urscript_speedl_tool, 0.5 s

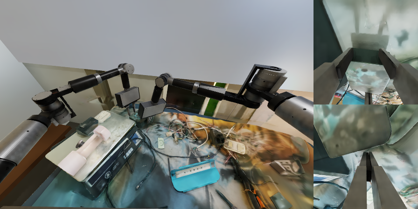R -53 526 445, -25 97 1, 82 20 54, 0. L -169 520 520, 8 97 -24, 59 15 79, 40. Base. Head 0 42. Camera 582, 0 65 76, 100 0 0

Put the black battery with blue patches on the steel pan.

speedl(in_tool([0.008, -0.007, -0.045, 0.00, -0.01, 0.00]), a=5) # right
rq_move(255) # right
speedl(in_tool([-0.010, -0.004, -0.044, 0.00, -0.01, 0.00]), a=5) # left
rq_move(131) # left
set_base([0.000, 0.000, 0.000])
set_head([0.00, 0.00])
